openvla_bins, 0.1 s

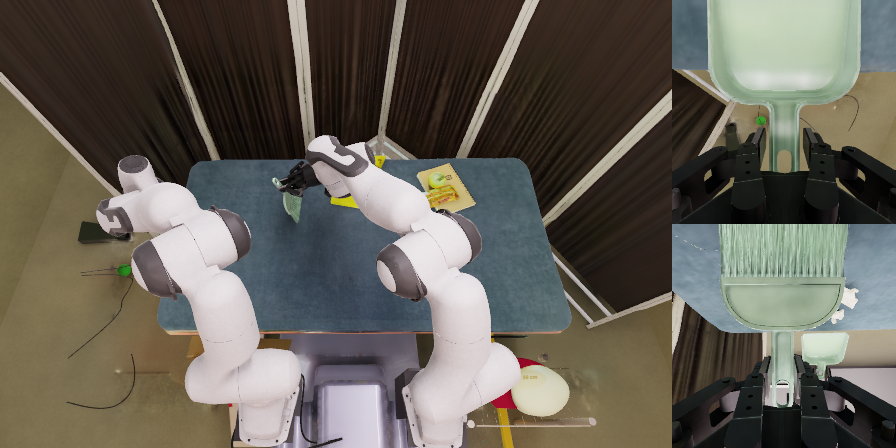R -170 -130 1244, -82 21 53, -7 88 -47, 20. L -623 -7 1255, -29 46 84, 1 88 -48, 35. Camera 1247, -1 -47 -88

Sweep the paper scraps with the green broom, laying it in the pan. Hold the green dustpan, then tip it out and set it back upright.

128 128 128 128 128 128 0 130 128 127 128 128 128 0
